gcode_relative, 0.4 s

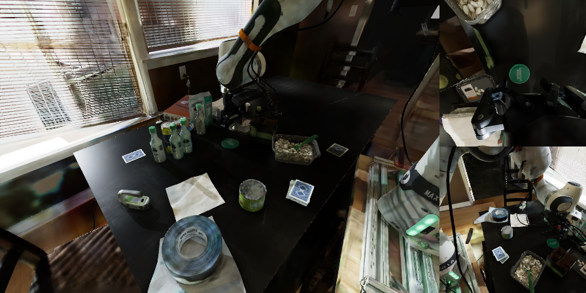R 613 -120 102, -4 -1 -100, 24 97 -2, 88. Camera 228 499 523, 48 -65 -59, -81 -58 -3

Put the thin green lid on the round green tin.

G91 G1 X12.8 Y-8.4 Z-23.9 A0.3 B-0.6 C-2.5 S88.0
